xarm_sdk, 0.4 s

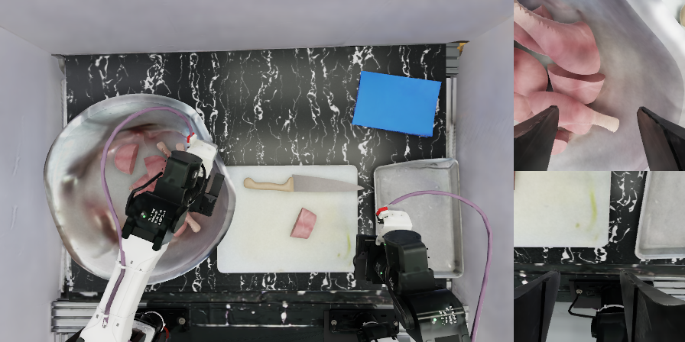R 235 -261 165, 15 0 -99, 1 -100 0, 60. L 389 158 130, 21 -9 -97, -34 -94 1, 76. Camera 455 0 852, -2 1 -100, 0 -100 -1
right.set_servo_cartesian([235.3, -261.3, 165.3, 180.0, -8.8, 0.5])
right.set_gripper_position(576)
left.set_servo_cartesian([389.0, 158.3, 129.9, 179.3, -13.0, -20.0])
left.set_gripper_position(735)

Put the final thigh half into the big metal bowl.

right.set_servo_cartesian([235.3, -261.3, 165.4, 180.0, -8.8, 0.5])
right.set_gripper_position(582)
left.set_servo_cartesian([366.5, 100.8, 142.7, 178.4, -15.7, -19.1])
